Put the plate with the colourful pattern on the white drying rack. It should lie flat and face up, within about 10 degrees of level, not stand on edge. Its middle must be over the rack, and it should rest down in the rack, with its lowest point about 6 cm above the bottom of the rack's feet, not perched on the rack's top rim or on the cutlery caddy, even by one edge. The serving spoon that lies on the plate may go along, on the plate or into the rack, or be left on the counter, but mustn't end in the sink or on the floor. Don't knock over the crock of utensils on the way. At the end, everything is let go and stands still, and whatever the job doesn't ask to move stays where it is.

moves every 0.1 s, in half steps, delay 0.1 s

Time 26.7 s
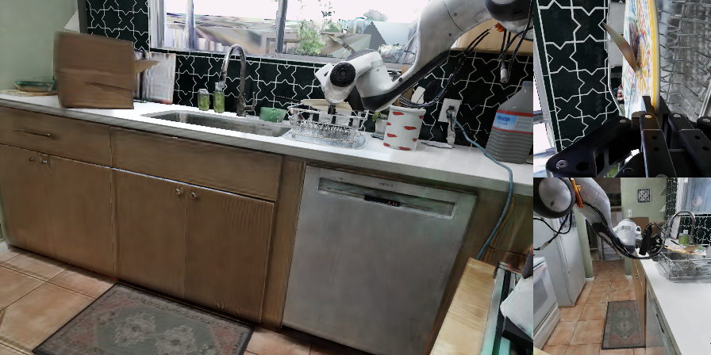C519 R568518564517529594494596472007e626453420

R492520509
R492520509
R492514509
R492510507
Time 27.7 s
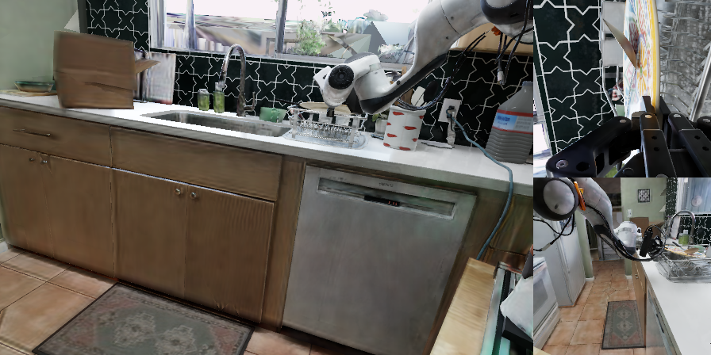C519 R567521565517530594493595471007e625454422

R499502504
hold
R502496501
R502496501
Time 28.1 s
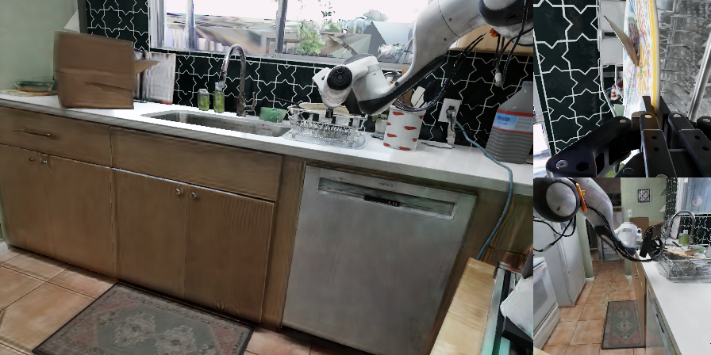C519 R567522566517530594493595471007e625455423

hold
hold
hold
hold
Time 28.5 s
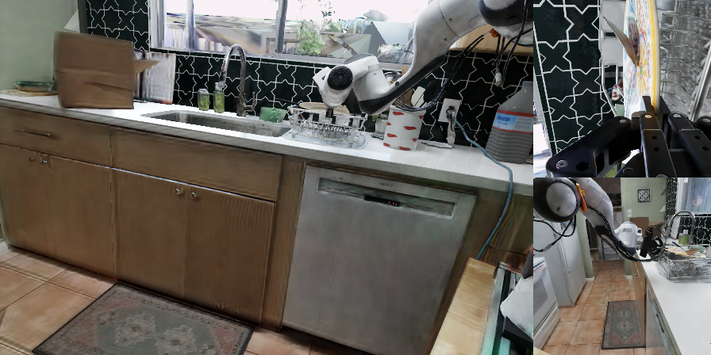C519 R567522566517530594493595471007e625455423

hold
R501512502489500505493
R502522508479500508493
R497502476481500508514
R488476445485498505510
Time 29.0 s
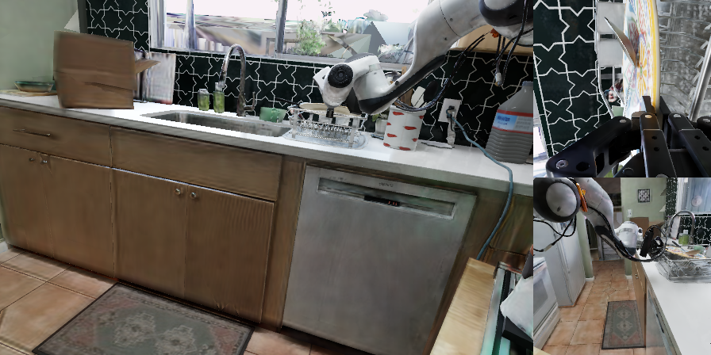C519 R568523566517535592491594466007e626454422

R483460420490498503510
R485456398492498502500
R496466395492500500500
R506464398492500500500
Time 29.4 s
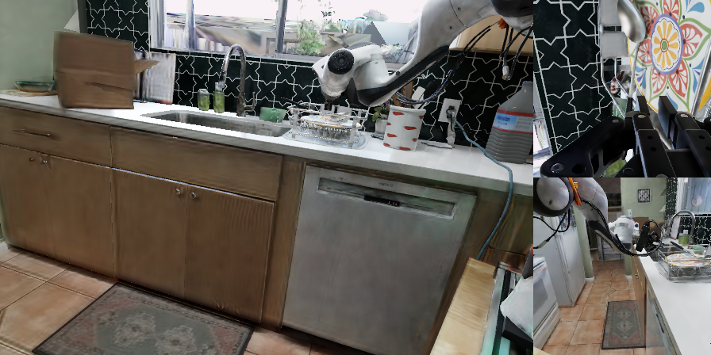C519 R562513558514535592490593466016e627450417

R512456407491502498500
R515452425491502498540
R515452437493504498540
R516478454494502500540
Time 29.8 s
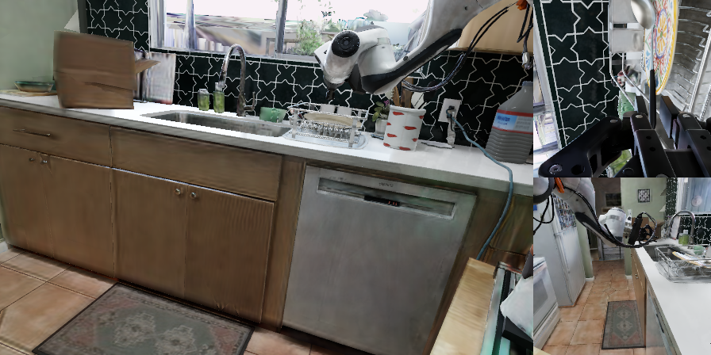C519 R562502549514535593490594466029e628444408

R517504466492502500540
R517524472490502501540
R514530477490502501540
R513530480490502501531
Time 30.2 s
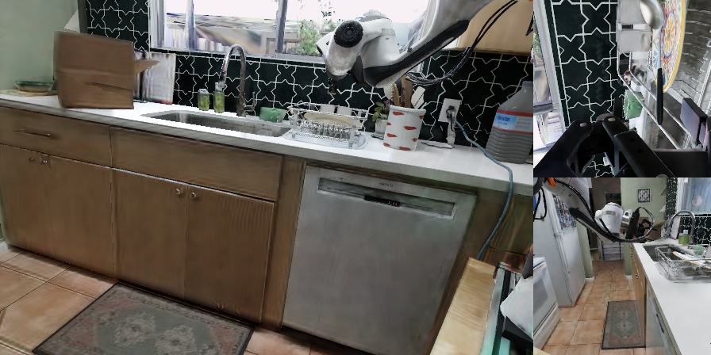C519 R562499547515535593490594467062e629442405

R513528481492502500521
R512520484494502500512
R509510489
R504502493
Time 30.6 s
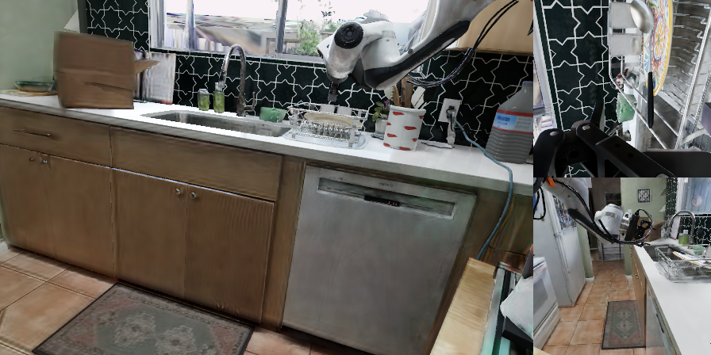C519 R564503545516538591490593463088e629442404

hold
hold
R496502501
R494502502
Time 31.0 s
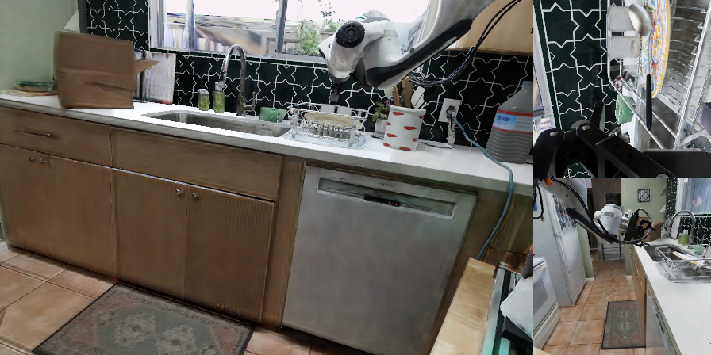C519 R564503545516538591490592463088e629441403

R497502503
R497502503
hold
hold
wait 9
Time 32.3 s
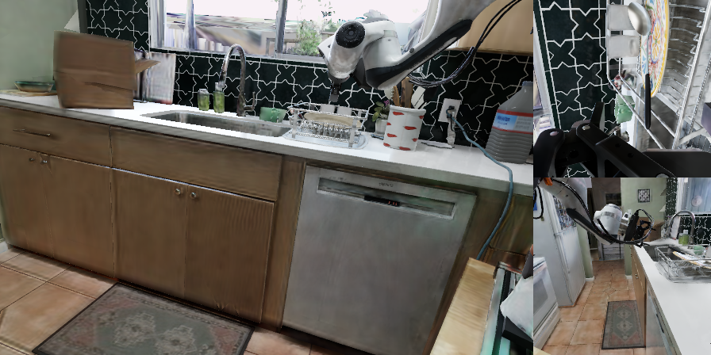C519 R564503545516538591490592463088e629441403

hold
R499498502
R499496502
R502504514494500502460
R507510525488500501460
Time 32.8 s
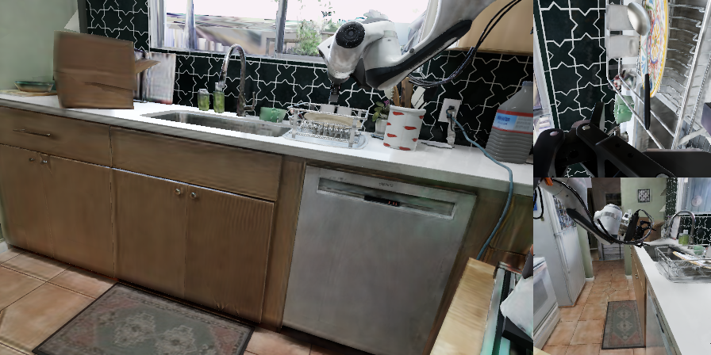C519 R564503545516538591490592463087e629442404

R515526545474498503460
R523536564466498504460
R527542578460498506462
R527546584458498506472
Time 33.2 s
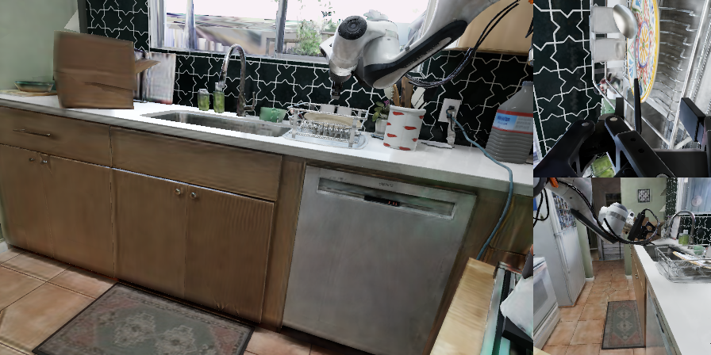C519 R567507551515552584488586450045e630444409

R521548586458496506482
R516550583458496506491
R514550581460496506500
R515552581459498504500
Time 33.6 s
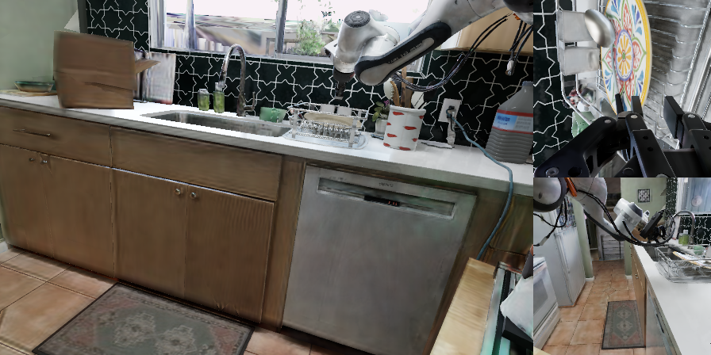C519 R572513561513566574487575435027e631450418

R514558577462498505500
R511560572464498504500
R505546553474498503500
R500544542480500504500
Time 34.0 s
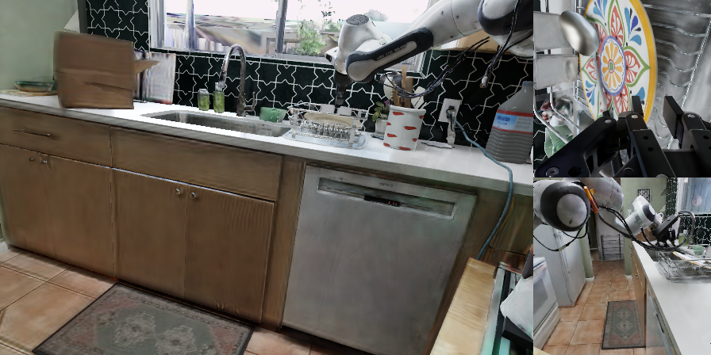C519 R575521572511578562487563423026e631460430

R499542532487500504500
R499538525488500503500
R499532519490500501500
R498526513490502501500
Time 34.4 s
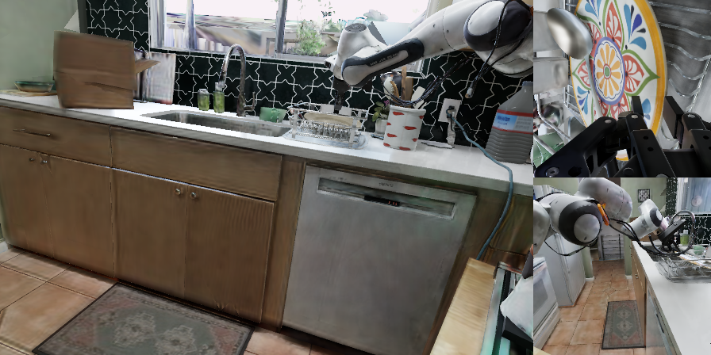C519 R577529578510581558487559420026e631468437

R496520507492502500500
R493516504492502500500
R495516504494500500500
R496510501494500500500
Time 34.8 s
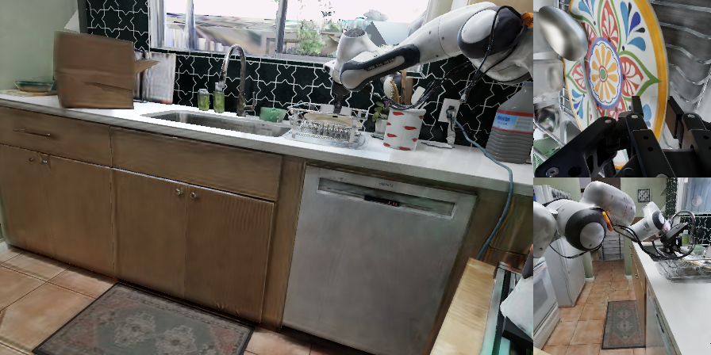C519 R577532580510581557486558420026e630471439

R498510501
R499510502
R498508501
R498506499
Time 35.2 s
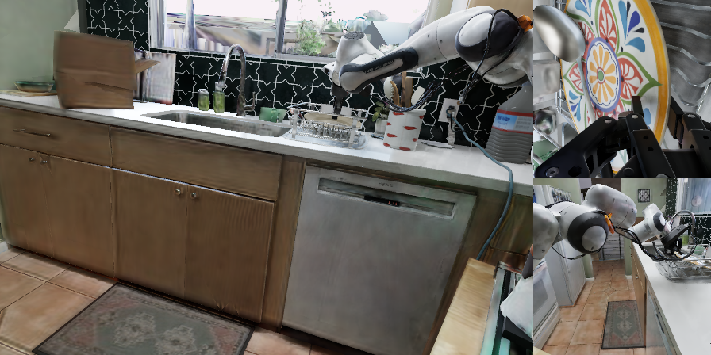C519 R577534581509582557486557419026e630473440

R495502497
R494498495
R494496495
R496496495
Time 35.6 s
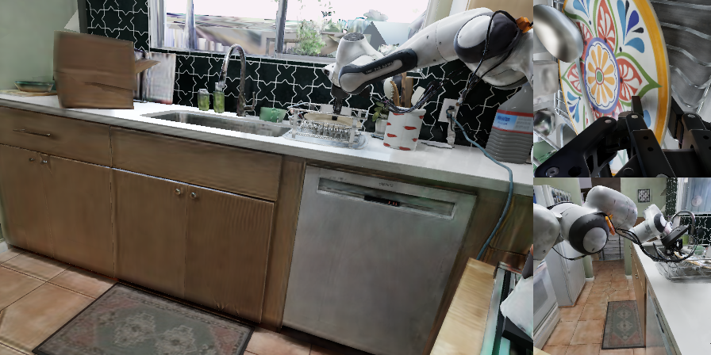C519 R577534581509582557486557419026e630474440

R498498494
R499500496
hold
hold
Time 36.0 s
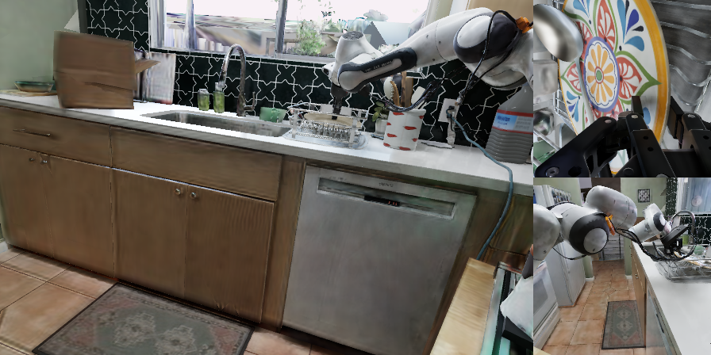C519 R576534581510583555486556419026e629474440

hold
hold
hold
hold
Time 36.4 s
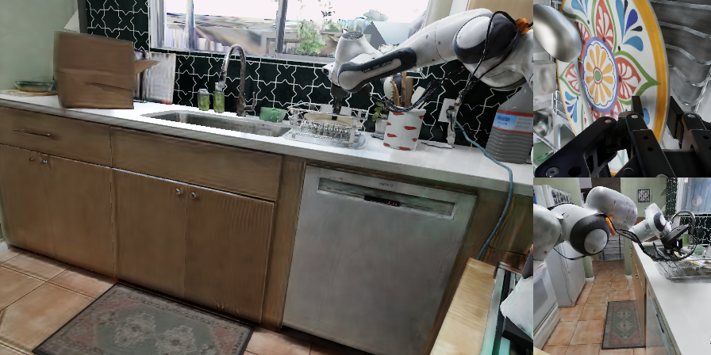C519 R576534581510583555486556418026e629475441

hold
R499500498500500500474
R500500500500500500474
R500500500500500500477
R502500499500500500483
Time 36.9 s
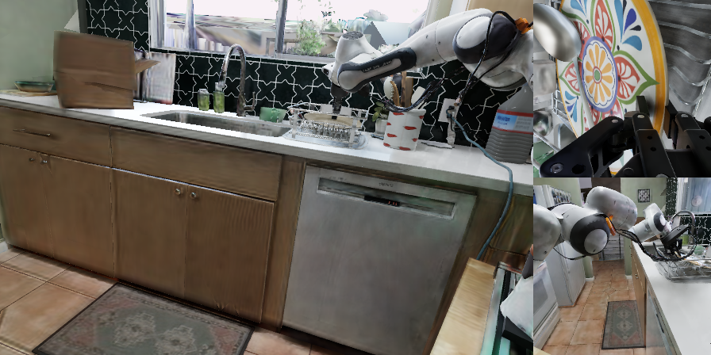C519 R576534581510583555486556418017e629474441

R502500499500500500483
R502500499500500500483
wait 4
R498496492504502501490
R494492485508502500490
R488482472518502499490
R482474459527502500490
R480472447531502499490
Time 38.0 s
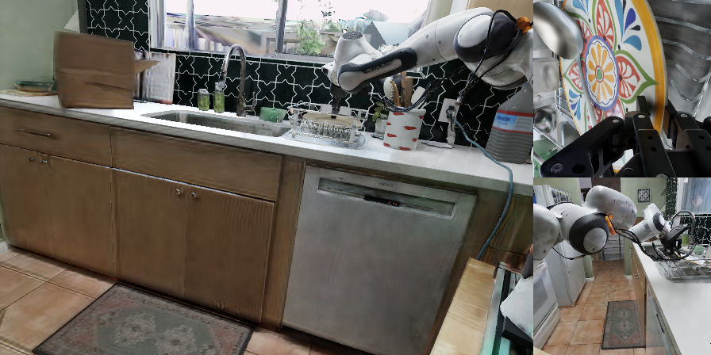C519 R575533581510581558485559420016e629473440

R484470438531502499485
R485472434530502497486
R486476431530502497488
R493486442523502500489
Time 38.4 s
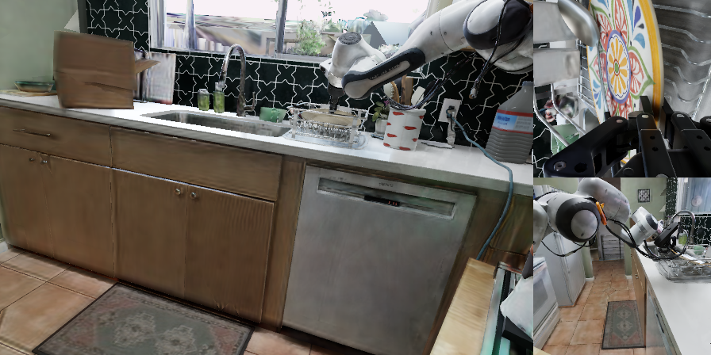C519 R571528576511569571485572432010e629464434

R496490443523500500490
R497492447522500498491
R499494454518498499491
R495496456518498499491
